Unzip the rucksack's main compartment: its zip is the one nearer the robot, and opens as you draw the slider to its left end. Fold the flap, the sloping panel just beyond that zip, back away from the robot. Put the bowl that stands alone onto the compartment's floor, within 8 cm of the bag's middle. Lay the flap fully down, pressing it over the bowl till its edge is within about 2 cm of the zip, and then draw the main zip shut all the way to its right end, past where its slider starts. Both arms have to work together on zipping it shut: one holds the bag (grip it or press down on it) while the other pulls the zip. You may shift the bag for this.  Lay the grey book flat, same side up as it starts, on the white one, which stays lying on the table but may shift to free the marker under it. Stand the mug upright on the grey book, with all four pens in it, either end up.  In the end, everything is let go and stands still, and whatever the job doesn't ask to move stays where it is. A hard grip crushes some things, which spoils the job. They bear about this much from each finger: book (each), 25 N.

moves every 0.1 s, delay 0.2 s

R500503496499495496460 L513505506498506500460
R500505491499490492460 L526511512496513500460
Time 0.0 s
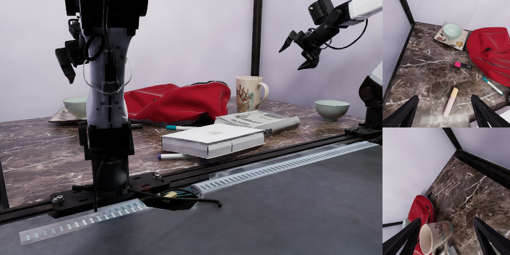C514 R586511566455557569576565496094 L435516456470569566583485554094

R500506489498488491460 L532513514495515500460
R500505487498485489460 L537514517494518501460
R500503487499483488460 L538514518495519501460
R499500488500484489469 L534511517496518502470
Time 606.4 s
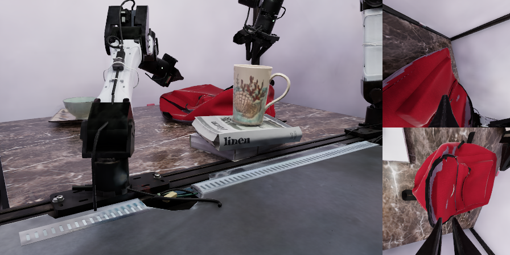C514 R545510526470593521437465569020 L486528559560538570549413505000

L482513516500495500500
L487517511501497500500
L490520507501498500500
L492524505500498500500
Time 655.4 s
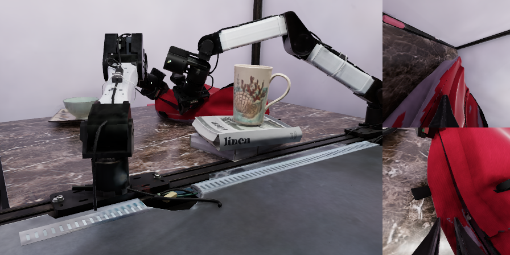C514 R490552519476578557586489550026 L476540568556535575548413505000

R503510511 L503509498
R503510511 L503509498
R503510511 L503509498
R503510510 L503509498
R503510511 L503509498
R503510510 L503509498
R503510510 L504508498
R503509509 L503509497
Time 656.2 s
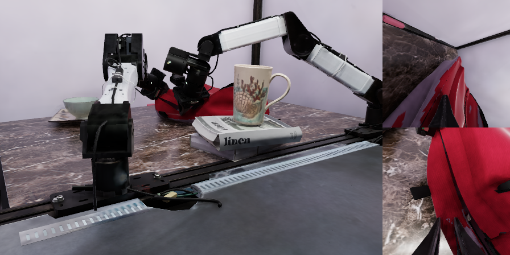C514 R490552519476578557585489551026 L476540568556535575548413505000

R504509509 L503508497
R504509508 L504509497
R505510508 L503508497
R505509508 L504508497
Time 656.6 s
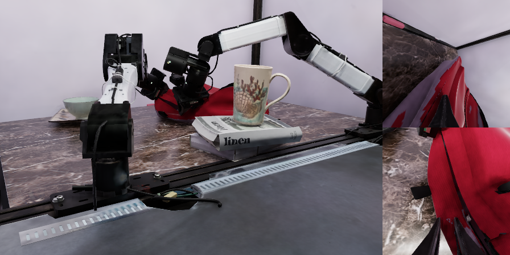C514 R490552520476578557585489551026 L476540568556535575548413505000

R505509508 L504508497
R505509507499502497500 L503508497
R506509507499502497500 L504508497
R506509506499502497500 L504508497
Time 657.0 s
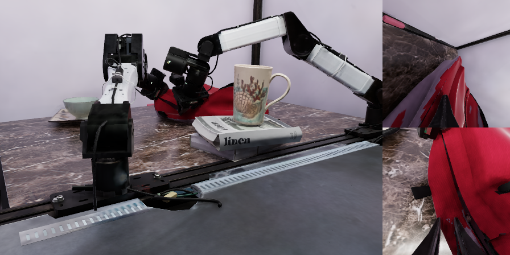C514 R489551520475578557585489551026 L476540568556535575548413505000

R506509506499501497500 L503507497
R505505500 L503507497
R506504496500500497500 L503507498
R506504496500500497500 L503507498
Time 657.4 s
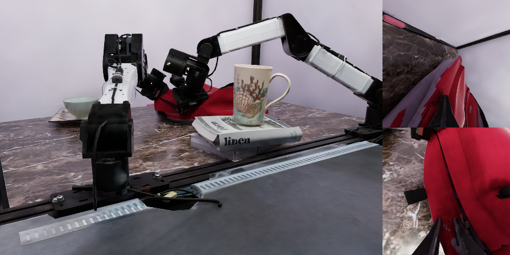C514 R489553523476578558586490550026 L476540568556536575548413505000

R506504496500500496500 L503507497
R506503496500500496500 L503507497
R506503496500500497500 L503506498
R505503496 L503507498
R505503497 L503507498
R505503497 L503507498
R505503497 L503506498
R504502498500500497491 L503507498
R503502498500499497491 L503506498
R503501499500500497484 L503506498
R504501499500500497486 L503506498
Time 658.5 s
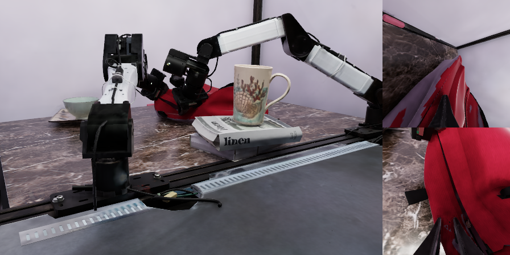C514 R489553523476578558586490550021 L476540568556536575548413505000

R504501499500500497491 L503506498
R503502499500500498491 L503506498
R503502499500500498491 L503506498
R503502499 L503507498
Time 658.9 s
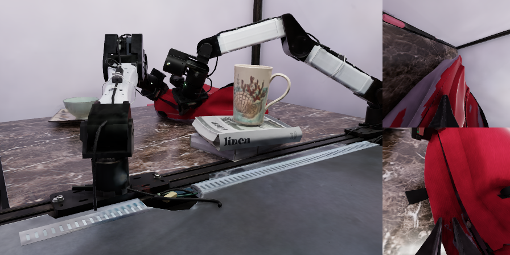C514 R489553523476578557586490550020 L476540568556536575548413505000

R503502499 L503506498
R503502499 L503506498
R503502499 L503506498
R503502499 L503506498
R503502499 L503506498
R503502499 L503506498
R503502499 L503506498
R503502499 L503506498
R503502499 L503506498
R504500498 L503506498
R505498497 L503506498
R506496496 L503506498
R507495495 L503506498
R508493494 L503506498
R509491493 L503506498
R509491494 L503506498
R508492494 L503506498
R508492494 L503506498
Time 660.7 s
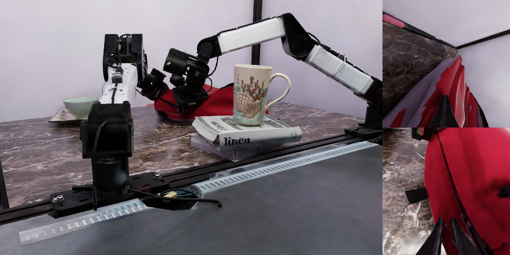C514 R490553522476578557586490550019 L477540568556536575548413505000

R508492494 L503506498
R508492494 L503506498
R508492494 L503506498
R507493495 L503507498
R506494497 L503506498
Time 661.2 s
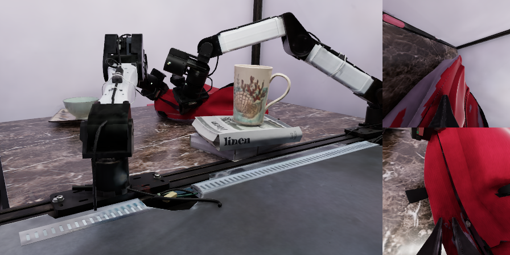C514 R490552522476578557586490550018 L477540568556536575548413505000

R506495498 L503506498
R505495498500500498490 L503506498
R504496499 L503506498
R501498500501499499490 L503506498
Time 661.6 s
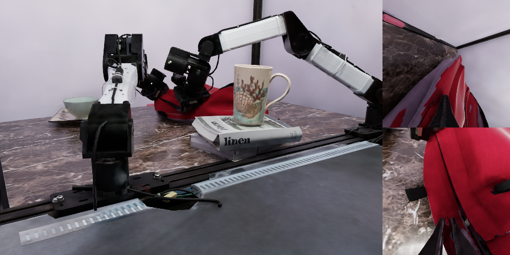C514 R491551522477579557586489549013 L477541568556535575548413505000

R499500501501500500490 L503506498
R498500501500500500495 L503506498
R498500501500500500495 L503506498
R498500501500500500495 L503506498
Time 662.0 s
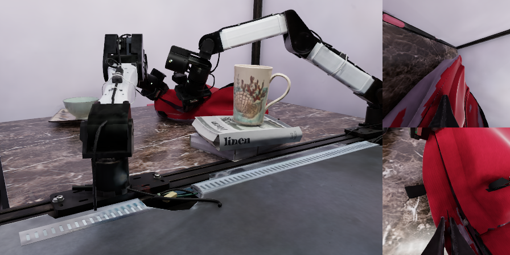C514 R492551521478579557586488550011 L477541568556535575548413505000

R497501501 L503506498
R496502501 L503506498
R496502501 L503506498
R495502501 L503506498
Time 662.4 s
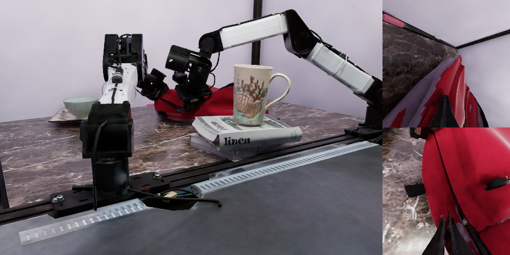C514 R493550521479579557586487550010 L477541568556536575548413505000

R495502500 L503506498
R497500499 L503506498
R500498498 L503506498
R502496498 L503506498
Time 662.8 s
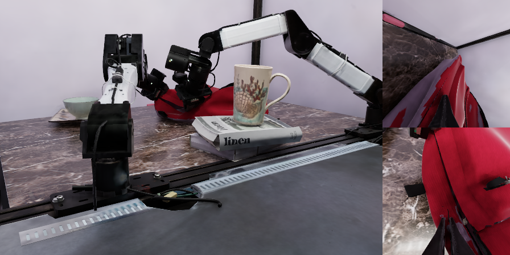C514 R493550521479579557586487550010 L477541568556536575548413505000

R504495498 L503506498
R507493497 L503506498
R509492496 L503506498
R511490495 L503506498
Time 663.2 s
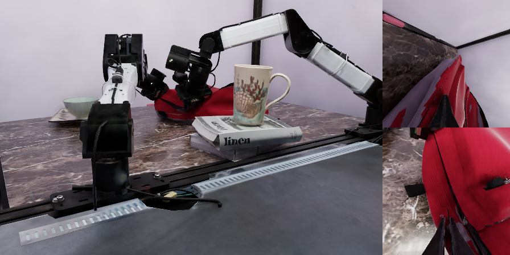C514 R493550521478579558586487550010 L477541568556535575548413505000

R512488495 L502506498
R512487494 L502506498
R512486493 L502506499
R509486492 L501506499
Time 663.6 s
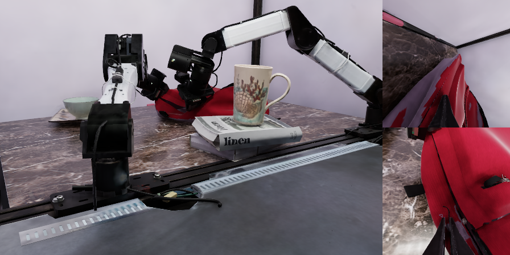C514 R495550521479578558586486549009 L477541567557535574548412505000

R507486492 L501506499
R504487492 L500506500
R504487492 L500506500
R504487492 L500506500
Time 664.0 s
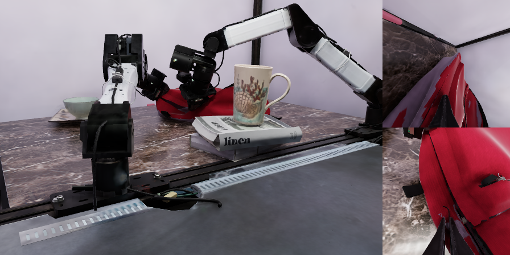C514 R496550521480578559586485549009 L477541567558535574548412505000

R504487492 L500506500
R503487493 L500506500
R501490494 L500506500
R499492496 L500506500
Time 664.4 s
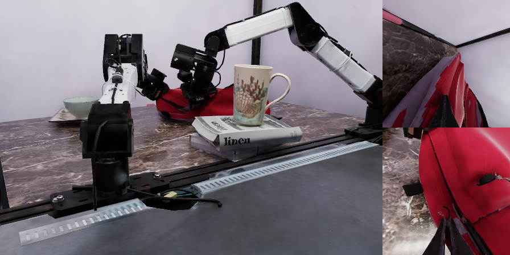C514 R498548520480579559586485549009 L477541567558535574548412505000

R497495497499499503491 L500506500
R495496498499499503491 L500506500
R495497499500499503492 L500506500
R493498500 L500506500
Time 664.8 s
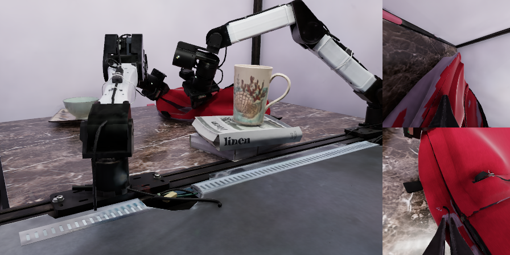C514 R499547519480579558586485549009 L477541567558535574548412505000

R493498500 L500506500
R494498500 L500506500
R495498500 L500506500
R495499500 L500506500
R495498500 L500506500
R495498500 L500506500
R495499500 L500506500
R495499500 L500506500
R495499500 L500506500
R495498500 L500506500
R496499500 L500506500
R496499500 L500506500
R496499500500500502514 L500506500
R496498500500500502509 L500506500
R497498500500500501507 L500506500
